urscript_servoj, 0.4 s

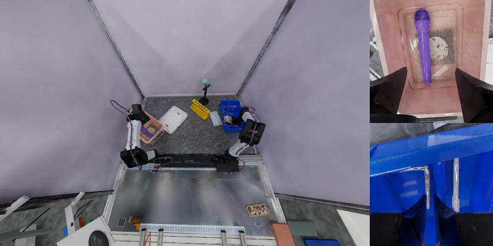R joints -23 100 64 -47 -17 -107, 324 -419 49, 23 22 -95, 97 -10 21, 12. L joints 13 69 66 -56 -19 -29, 257 405 200, 40 43 -81, 74 -68 1, 78. Camera -164 12 955, 49 4 -87, 1 -100 -4
servoj([-0.4024, 1.7472, 1.1228, -0.8131, -0.2904, -1.8674]) # right
rq_move(219) # right
servoj([0.2244, 1.2114, 1.1598, -0.9819, -0.3393, -0.5116]) # left
rq_move(22) # left

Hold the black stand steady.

servoj([-0.4010, 1.6880, 1.2863, -1.0279, -0.2954, -1.8576]) # right
rq_move(221) # right
servoj([-0.0285, 1.1492, 1.0873, -0.8129, -0.4097, -0.5998]) # left
rq_move(23) # left
